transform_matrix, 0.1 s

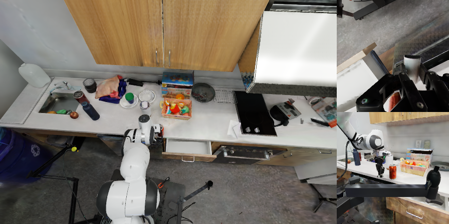R 521 177 243, -4 -3 -100, 25 97 -4, 28. Camera 188 -96 1340, 49 18 -85, 36 -93 1
matrix: -0.968 0.248 -0.038 0.521 0.250 0.968 -0.029 0.177 0.029 -0.037 -0.999 0.243; gripper: 0.028

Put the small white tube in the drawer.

matrix: -0.994 0.109 -0.003 0.513 0.109 0.994 -0.001 0.136 0.003 -0.002 -1.000 0.248; gripper: 0.000
